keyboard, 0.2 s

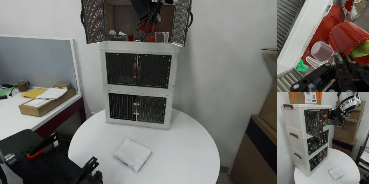R 69 -60 761, 3 52 85, -41 -77 49, 7. Camera 624, 1 40 92, 100 -2 0

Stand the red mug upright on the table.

> f5 s27 k2 x7
